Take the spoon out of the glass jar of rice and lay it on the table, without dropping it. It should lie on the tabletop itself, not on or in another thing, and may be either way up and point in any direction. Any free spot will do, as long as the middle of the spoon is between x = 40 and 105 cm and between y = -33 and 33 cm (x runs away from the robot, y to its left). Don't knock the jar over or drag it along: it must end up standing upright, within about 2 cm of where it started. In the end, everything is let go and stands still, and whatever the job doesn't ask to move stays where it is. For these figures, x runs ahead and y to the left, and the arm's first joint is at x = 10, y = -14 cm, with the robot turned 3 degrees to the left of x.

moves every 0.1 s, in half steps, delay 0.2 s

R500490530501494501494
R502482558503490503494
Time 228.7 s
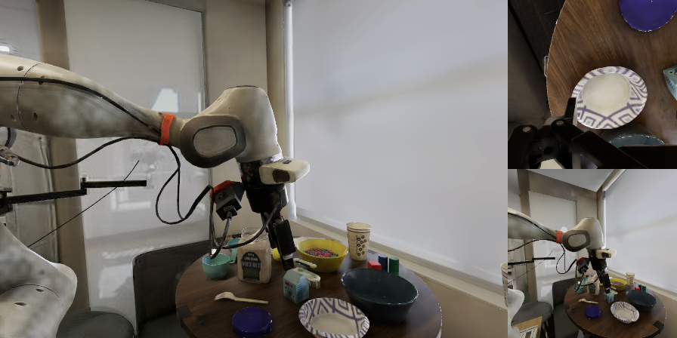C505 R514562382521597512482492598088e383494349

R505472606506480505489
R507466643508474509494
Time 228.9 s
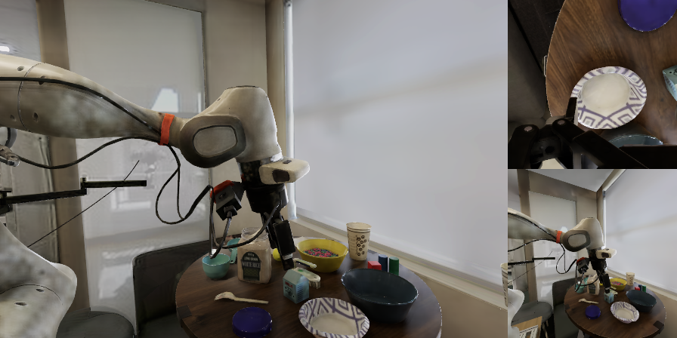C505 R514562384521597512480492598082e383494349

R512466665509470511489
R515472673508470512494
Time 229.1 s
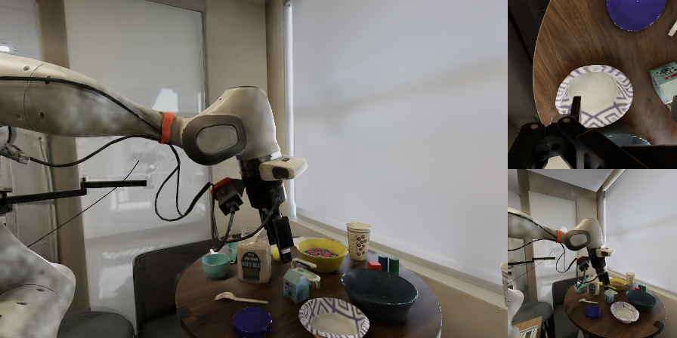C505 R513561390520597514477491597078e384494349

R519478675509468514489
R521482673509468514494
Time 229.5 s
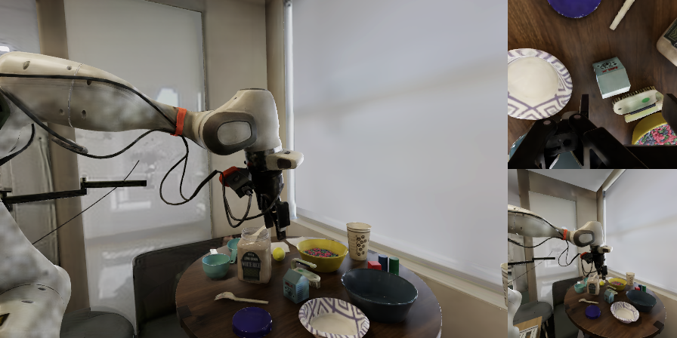C505 R513557415513597520464486592066e394492353

R521488676511466512489
R521490676511466512494
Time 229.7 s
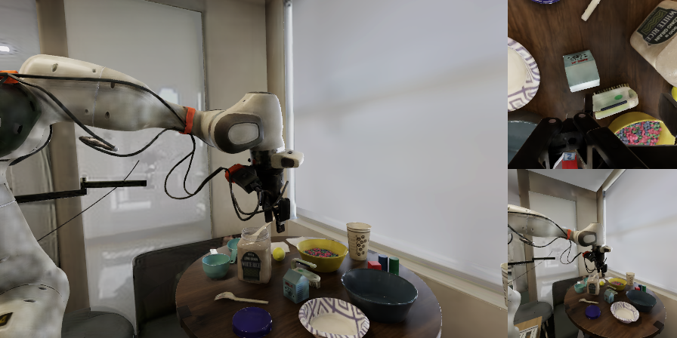C505 R514557430508597524456482588058e402492358

R520492662509468511500
R520492646508472509500
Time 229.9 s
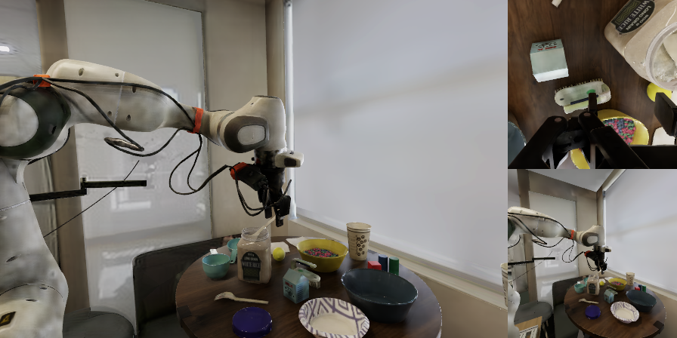C505 R514557440505597525451480585053e407492362

R520492614506476508500
R517492590506482508500
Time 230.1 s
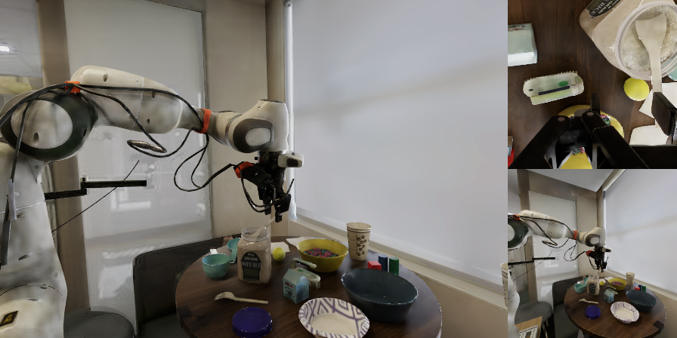C505 R514557451501596527445478581052e413493367

R515490556506488505500
R512488532504492504500
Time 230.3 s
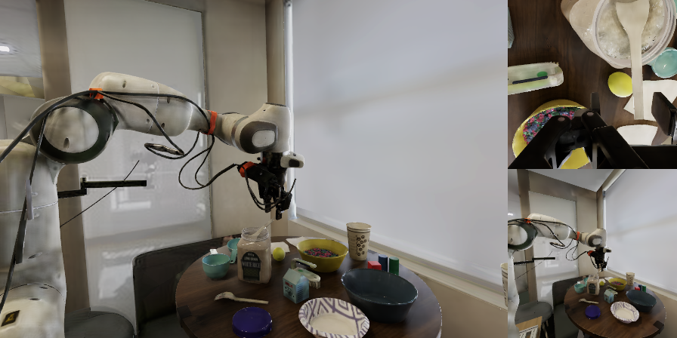C505 R515558461497596528441476577052e419495372

R507486517503494503500
R501484511503494503500
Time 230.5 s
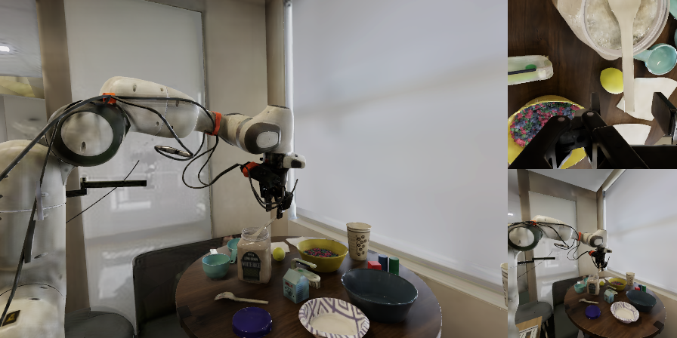C505 R516558464496596528440475576052e422496374

R501486508503494503500
R501488508503496503500
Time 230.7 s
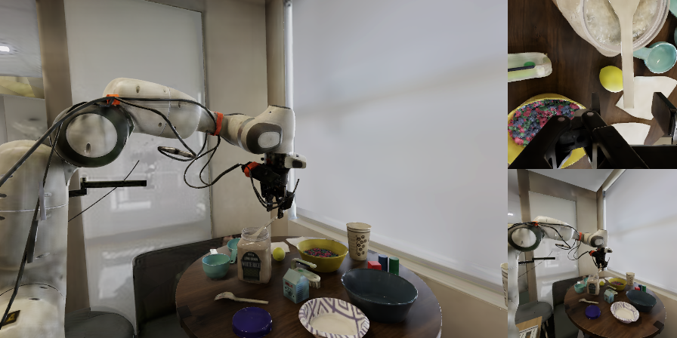C505 R517558464496596528440475576052e422496374

R502492507
R502496504
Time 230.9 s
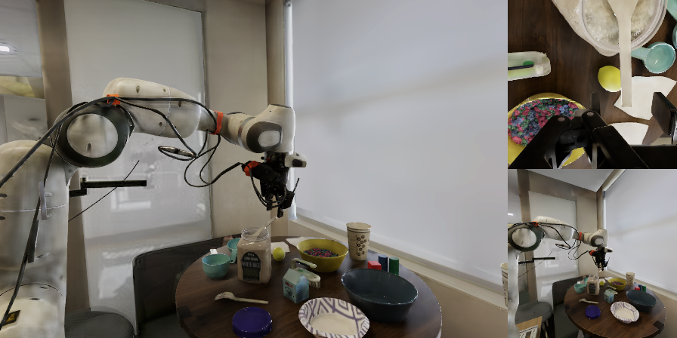C505 R516557464496596528440475576052e422497374

hold
hold
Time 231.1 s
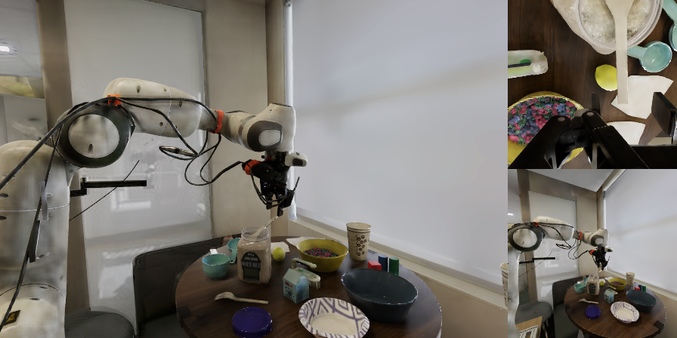C505 R516556465495596529439474575052e423497375

hold
hold
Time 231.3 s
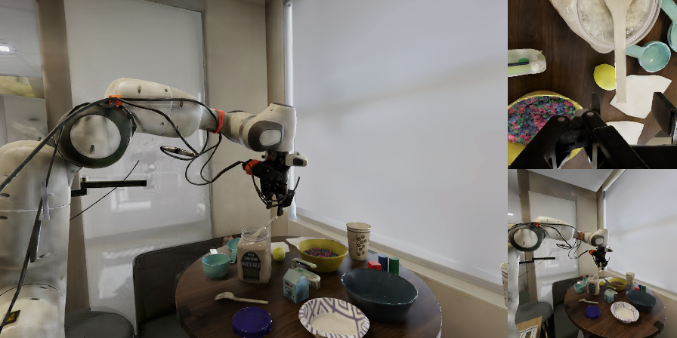C505 R517556465494595529439474575052e423497375

hold
hold
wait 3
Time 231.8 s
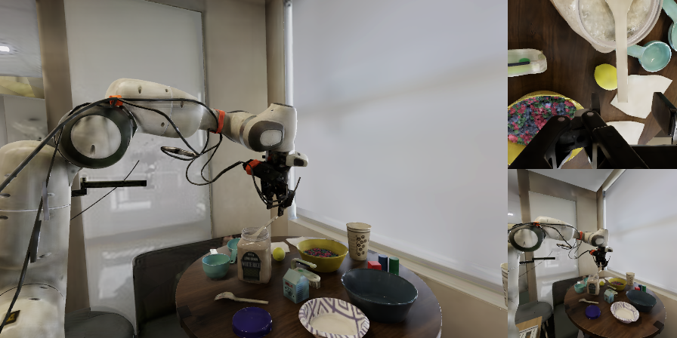C505 R517556465494595529439473575052e423497375

R493522505501498499488
R488544511501496499488
R488558513501496499480
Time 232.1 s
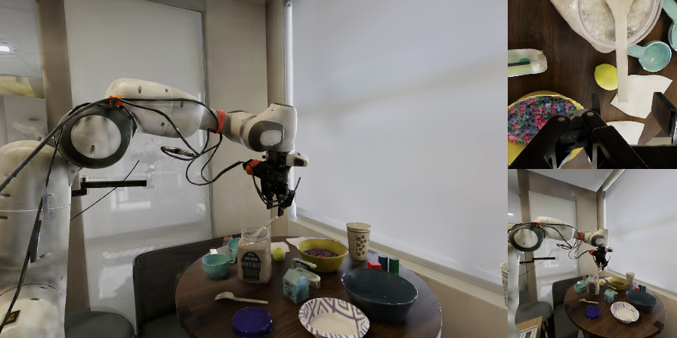C505 R517556465494595529439473575049e423497375

R490564518501496499489
R493550517501498499489
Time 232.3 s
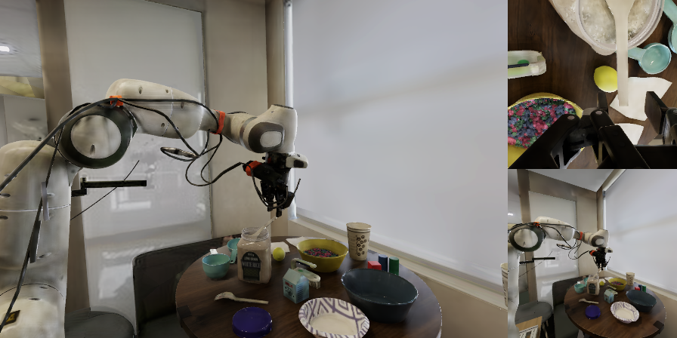C505 R516558465493595529438473574039e423497375

R495536514
R495520512501500496471
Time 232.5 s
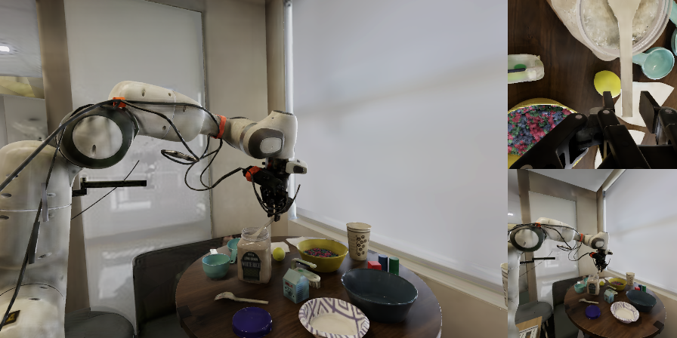C505 R516564466492595529438473573028e424497375

R495512509501500496471
R496508507501502496472
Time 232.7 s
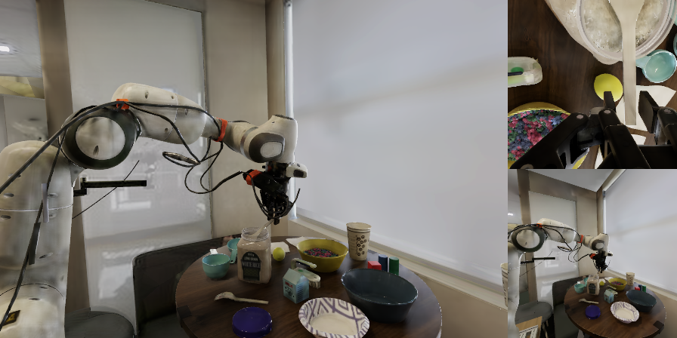C505 R516565467492595529438473573028e424498376

R496508507501502496482
R498508506501502496489
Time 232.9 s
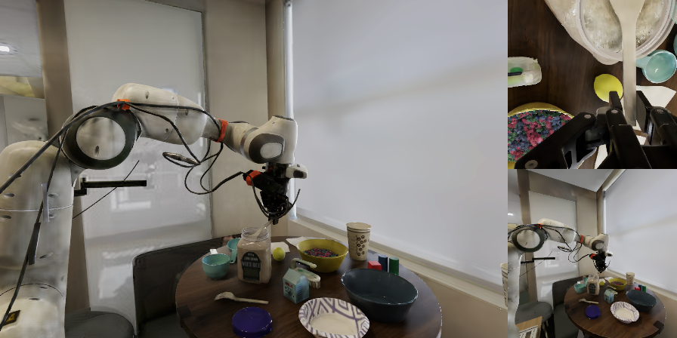C505 R515565467492595529437473573015e424498376

R498508506501502496489
R503504508501502496489
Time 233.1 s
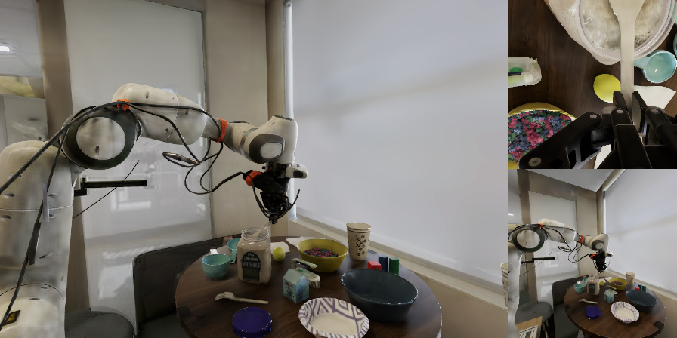C505 R515565467492595529437473573011e424498376

R508500509
R516496515
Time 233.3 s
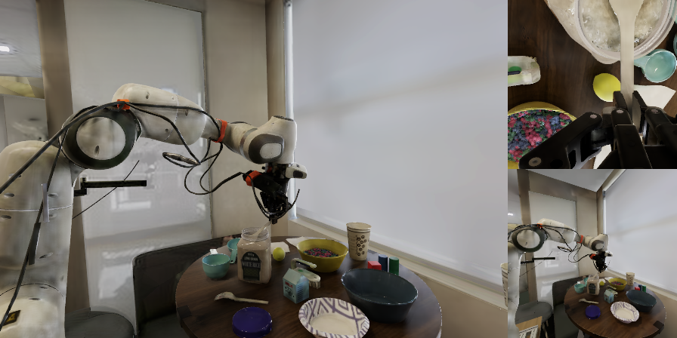C505 R515565467492595529437473573011e424497376

R525492517
R530474521497502497490
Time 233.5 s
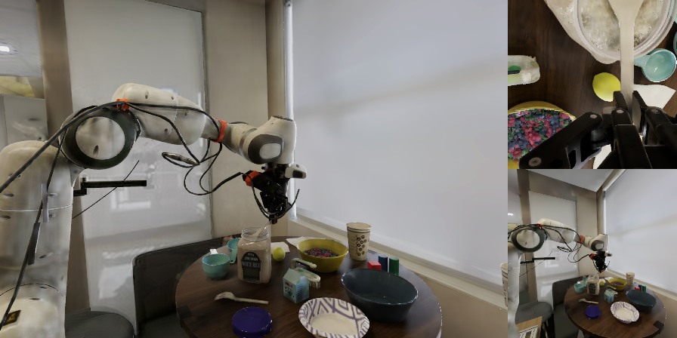C505 R515565467493595529437473573011e424497376

R535456523494504498490
R532436521484508500490
R523424510472512502490
